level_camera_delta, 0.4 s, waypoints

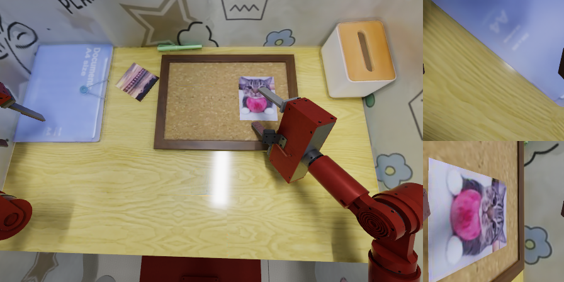R 111 434 188, -39 49 78, 2 -84 54, 93. L -475 417 136, -1 100 2, 77 -1 64, 94. Camera 512, -2 97 24, 100 3 0

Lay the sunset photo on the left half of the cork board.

R501477491499500500501 L500500500500500500500
